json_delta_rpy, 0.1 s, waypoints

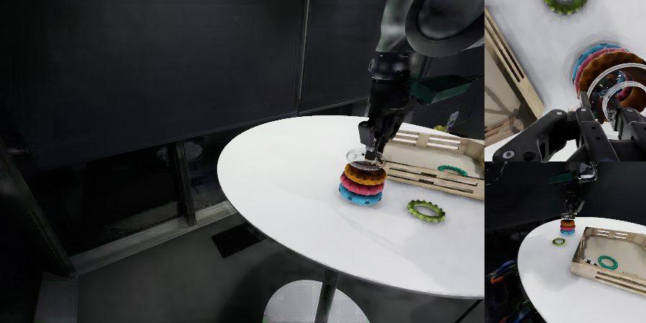R 555 53 107, 0 0 -100, -1 100 0, 23. Camera 284 561 360, 77 -43 -47, -51 -86 -4

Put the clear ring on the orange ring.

{"arm": {"position": {"x": -1.3, "y": -1.2, "z": 1.1}, "rotation": {"roll": 0.1, "pitch": 0.0, "yaw": 0.1}, "grip": 0.00}}
